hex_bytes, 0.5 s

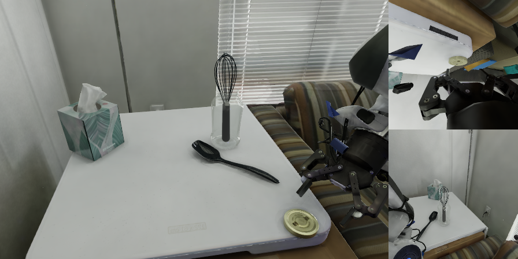R 233 386 349, -67 61 -43, 55 1 -84, 87. Camera 432, -1 51 86, 100 1 0

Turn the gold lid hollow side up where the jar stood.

7FA7F67FC8037F57FC00A
